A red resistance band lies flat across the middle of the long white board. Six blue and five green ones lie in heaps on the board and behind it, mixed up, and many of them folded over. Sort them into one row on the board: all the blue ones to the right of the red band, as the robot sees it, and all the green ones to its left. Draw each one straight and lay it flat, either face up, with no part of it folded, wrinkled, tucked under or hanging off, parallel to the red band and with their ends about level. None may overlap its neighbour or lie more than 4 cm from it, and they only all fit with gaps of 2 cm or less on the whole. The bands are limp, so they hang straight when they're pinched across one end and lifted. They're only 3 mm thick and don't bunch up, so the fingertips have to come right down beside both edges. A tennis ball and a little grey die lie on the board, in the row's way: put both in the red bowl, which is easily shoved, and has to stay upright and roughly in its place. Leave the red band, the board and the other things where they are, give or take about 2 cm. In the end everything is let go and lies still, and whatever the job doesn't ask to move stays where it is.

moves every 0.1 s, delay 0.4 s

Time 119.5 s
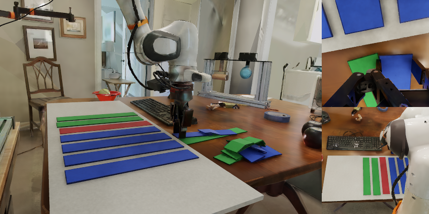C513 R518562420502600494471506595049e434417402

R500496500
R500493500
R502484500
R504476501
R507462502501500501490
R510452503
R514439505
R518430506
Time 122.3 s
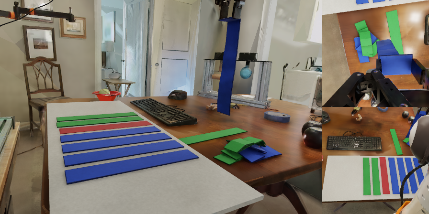C513 R544473401499600502463498593049e424404385

R514530462499496500490
R513537467499497499490
R508543472
R502546475499498499490
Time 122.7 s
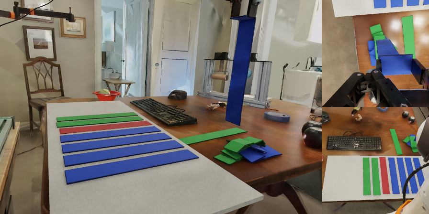C513 R546475384498600503458496591049e427404381

R492546478
R485545480
R474539480499499499490
R464533480499500500490
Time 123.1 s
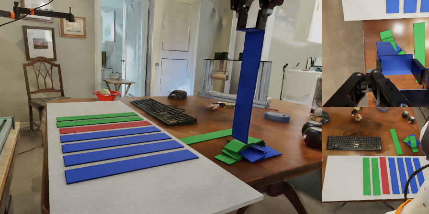C513 R546484373497600503455496589049e428406378

R453525476498500501490
R444521472497499502490
R439520469495499503490
R436520468494499504490
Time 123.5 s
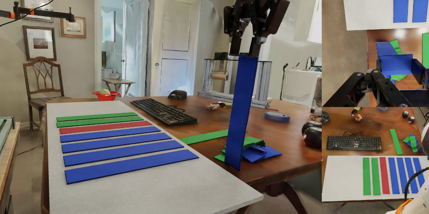C513 R541498366495600503455495589049e427405377

R435525468493498505490
R436529468493498506490
R438536468493499506490
R441540468493499506490
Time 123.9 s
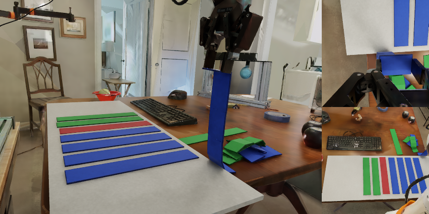C513 R525506357489599501456494590049e420400374

R445545469493499505490
R449548469493499504490
R454549470494499503490
R458548471494499502490
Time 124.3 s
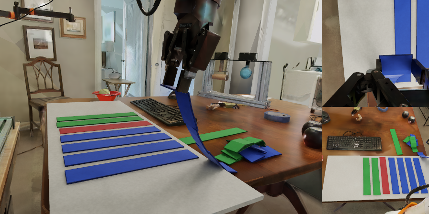C513 R504515348479598497456494589049e412396371

R465546472495499501490
R470546472495499500490
R478543474495498500490
R483540476496498499490
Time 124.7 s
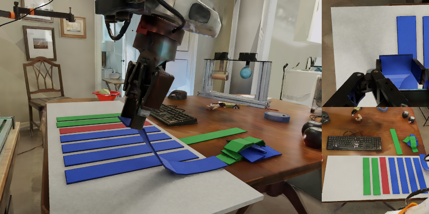C513 R486530340472596493456494590049e411396369

R490534478496498499490
R494529480496498499490
R499523483497498498490
R503519485497499498490
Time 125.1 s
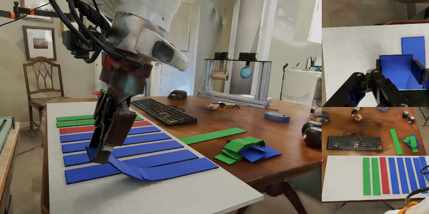C513 R474543335470595492457494590049e413397369

R505513487497499498490
R507510489498499498490
R509507491
R510506491
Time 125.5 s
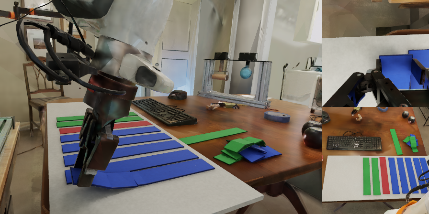C513 R469551332469595490456495590049e418399369

R510505491
R510505492
R510505492
R510505492
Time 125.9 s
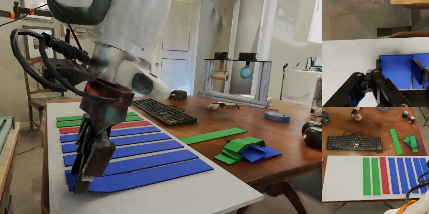C513 R468553331469595490455495589049e419399369

R508505493
R507503495
R506502497
R505500499
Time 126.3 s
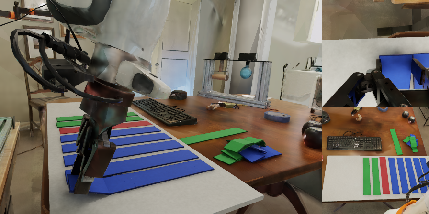C513 R468553331470595489455496589049e419400369

R503500500
hold
hold
hold
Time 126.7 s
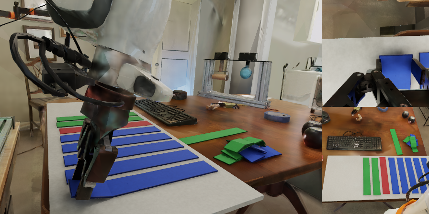C513 R470554329471595488455497589049e421400369

hold
R499499501500500500514
R499499501500500500509
R499499501500500500509
R499498501
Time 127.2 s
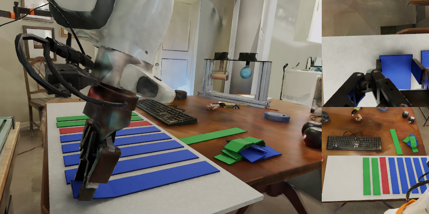C513 R471554329471595488455498589049e422401369

R499493501
R499488501
R502478505501500499500
R505468510
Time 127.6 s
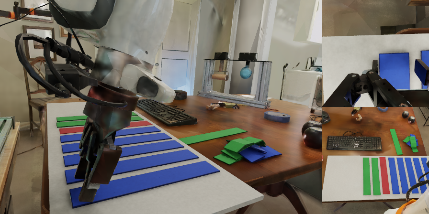C513 R471554329471595488455498589058e421401369

R512462524502499497513
R519460538502498496513
R529469557502498495511
R536478571502498495500
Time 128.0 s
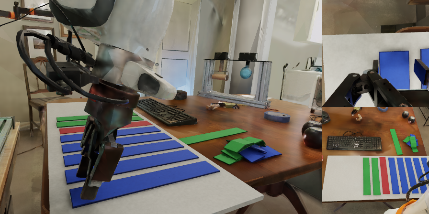C513 R472553329472595489455498589058e420400369

R541488580503498495500
R544494583503498495500
R547498582503498495500
R549501579502499494500
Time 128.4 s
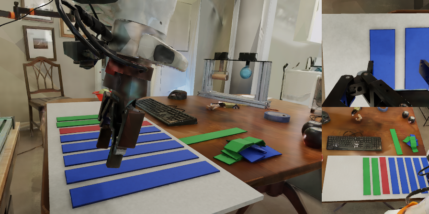C513 R480544340478597491452498588071e413397370

R552504577502499494500
R554506577501499493500
R554509575501499493500
R554510574501499493500
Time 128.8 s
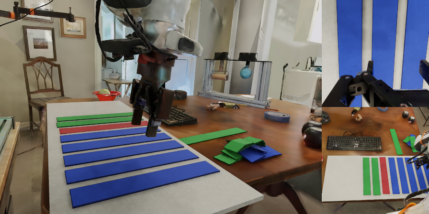C513 R493540366486599495449497586071e414397375

R547518564501499494500
R542525554501499495500
R530537535500500497500
R522546522
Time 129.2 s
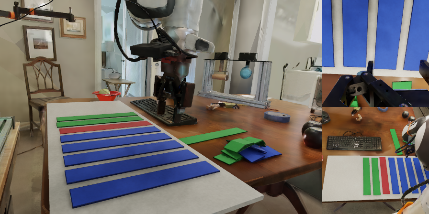C513 R508540391494600499446498584071e420401383

R514549510
R509549505
R507540502
R505531501
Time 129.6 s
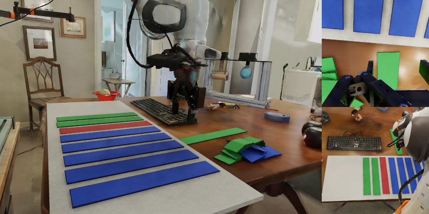C513 R519547408499600501444498583071e429408390

R505520501
R505511501
R504506501
R503503502
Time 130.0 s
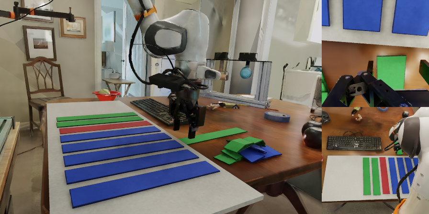C513 R520559409499600500445499583071e435414394

R503503501
R502503501
R502503501
R501503501
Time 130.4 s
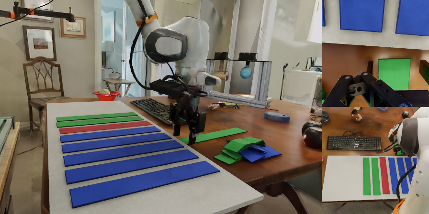C513 R521562409499600500445499584071e437417394

R501503501
hold
hold
hold
hold
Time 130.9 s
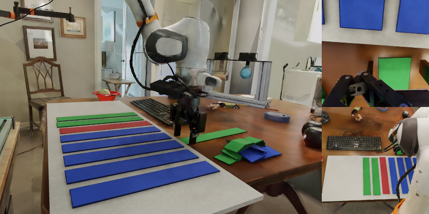C513 R521562409499600500445499584071e437417395

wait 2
R499499500500500499465
R499499500500500499465
R499499499500500500467
R498499499500500500477
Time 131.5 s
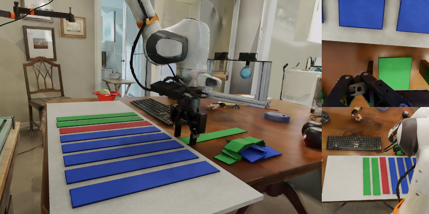C513 R521563409499600500445499583071e438417395

R496500500500500501486
R496500500500500501487
R496500500500500501487
R496500500
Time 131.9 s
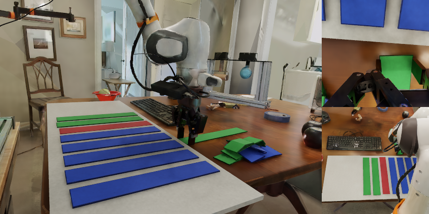C513 R522562409500600500445500583049e438417395

R496500500
R496500500
R496500500
R496500500
R496500500
R496497500
R496494500
R498485502
R501475503
R506459506
R511446508
R516431509
R520421509
R524410510497501498490
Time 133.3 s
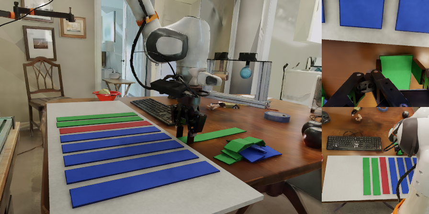C513 R521561410499600501445499583049e436416394

R527404510497502498490
R529400511496502498490
R530398511496503499490
R530400511496503499490
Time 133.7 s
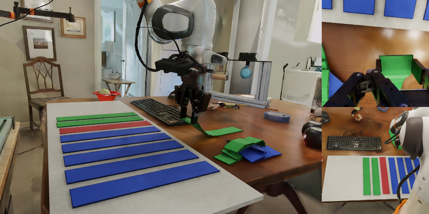C513 R524544414498600503444496583049e430410392

R531402512496503498490
R525411515495503498490
R520419519495504498490
R510432526494504498490
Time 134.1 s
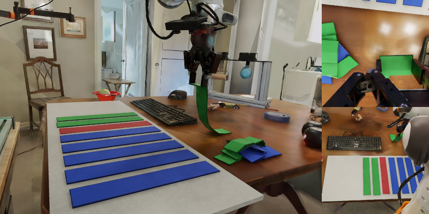C513 R530516420498600504443496582049e424404390

R502441532494505498490
R491453539494505498490
R483462544495505498490
R471474549495506498490
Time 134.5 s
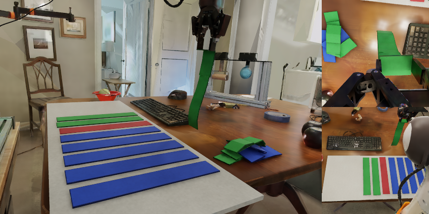C513 R534490427498600505443495582049e421403389

R462482553495506498490
R454488556495507497490
R449493557496507497490
R447497555496507497490
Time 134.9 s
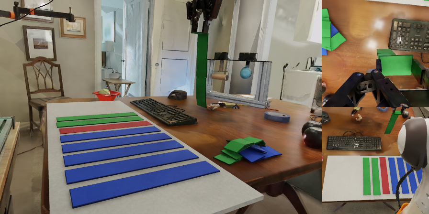C513 R528478442497600504445495583049e419402393

R448499553497507496490
R455505547497507495490
R461510543498506495490
R468518535498506495490
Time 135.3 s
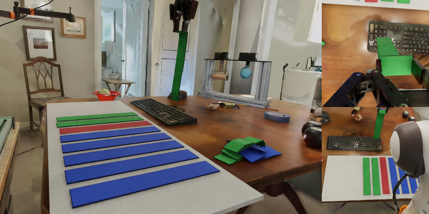C513 R513476463496600502447496585049e414401396

R474524528499506494490
R478529518499505494490
R479532510499505494490
R479533499499505495490
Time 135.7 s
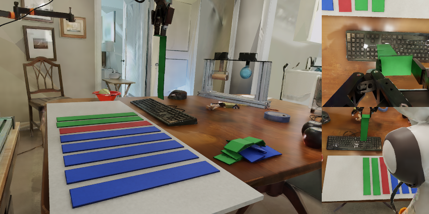C513 R495480481495600501449496586049e409400399

R478532490499504495490
R473527480499504496490
R467521474499503496490
R458516469498503498490
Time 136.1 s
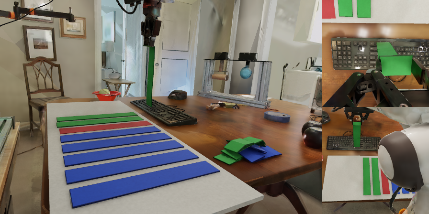C513 R484491488495600501451497587049e407400401

R452513466498503499490
R446512464497503500490
R443512463497503501490
R441517463497503503490
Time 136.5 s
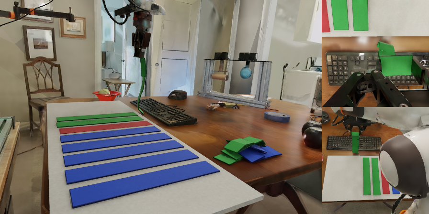C513 R474502484493600499452498588049e403398398

R441521464497503505490
R442528466498504505490
R444533469498504505490
R447539471498504504490
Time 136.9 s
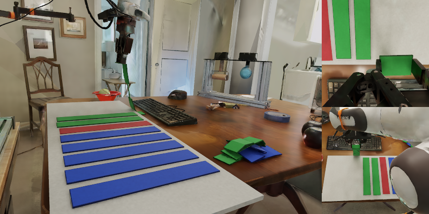C513 R456509474487599493451500587049e397394392

R450542474498504504490
R454544477499503502490
R458544480499503501490
R464543484
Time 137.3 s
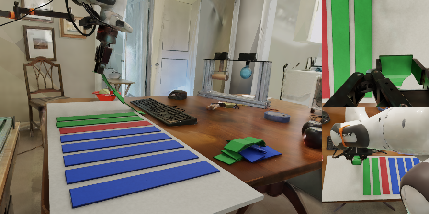C513 R434521461477596487451500587049e392392387

R469542487500503500490
R476539492
R482536496
R488531500
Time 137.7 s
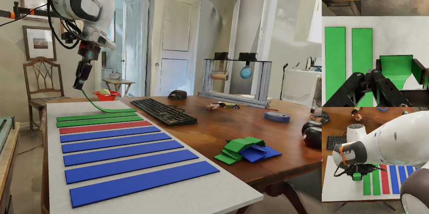C513 R420534453472595485452500588049e391392387

R492527502502501498490
R496520505502501498490
R499516507502500498490
R502510509502500498490
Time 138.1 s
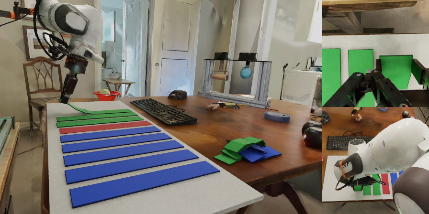C513 R410546447470594484453500589049e392393391

R503507511502500498490
R504504511502501498490
R505502512502501498490
R505501512502501498490
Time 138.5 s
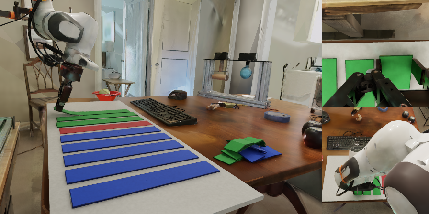C513 R407552445470594484454500589049e393394395

R505501512502500497490
R506501512502500497490
R505501510
R504501507
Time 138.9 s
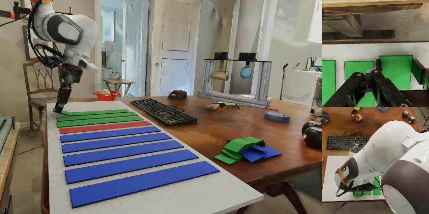C513 R406553445470594484454500589049e394394396

R503501505
R503500504
R502500502
R502500501
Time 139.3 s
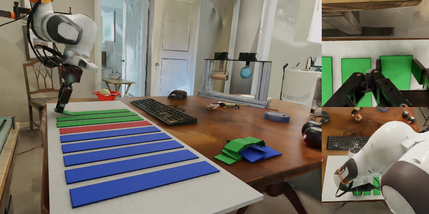C513 R407554446472595486453500588049e394395397

hold
hold
R501500498
R501500498
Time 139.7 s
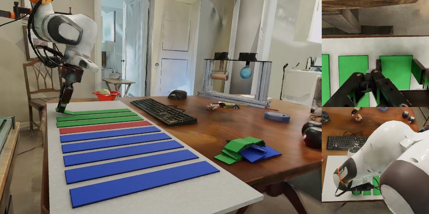C513 R407554448473595486454500589049e394395397

R501500498
R501500498
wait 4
R499499499500500501514
R499499499500500501509
